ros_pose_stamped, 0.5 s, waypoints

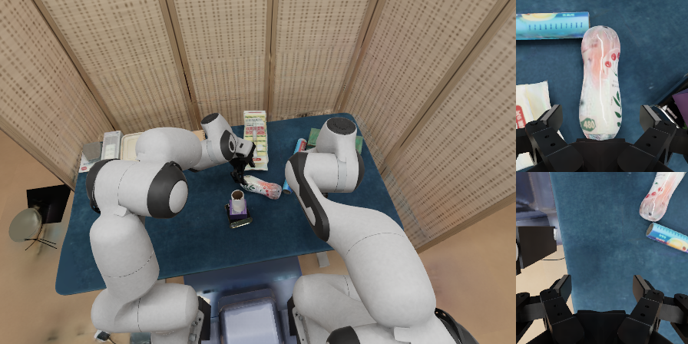R 340 -238 295, -1 1 -100, 100 0 -1, 68. L 520 -20 107, -17 -39 -90, -92 39 0, 85. Camera -90 -18 1133, 52 -3 -85, -5 -100 1
right_pose: {position: {x: 0.3401, y: -0.2383, z: 0.2949}, orientation: {x: -0.706, y: -0.708, z: -0.001, w: 0.006}}
right_gripper: {position: 0.0683}
left_pose: {position: {x: 0.5204, y: -0.0201, z: 0.1074}, orientation: {x: 0.538, y: -0.814, z: 0.121, w: 0.183}}
left_gripper: {position: 0.0846}

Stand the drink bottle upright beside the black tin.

right_pose: {position: {x: 0.3395, y: -0.2400, z: 0.2948}, orientation: {x: -0.705, y: -0.709, z: 0.001, w: 0.004}}
right_gripper: {position: 0.0679}
left_pose: {position: {x: 0.5093, y: -0.0526, z: 0.0410}, orientation: {x: 0.540, y: -0.813, z: 0.122, w: 0.182}}
left_gripper: {position: 0.0850}
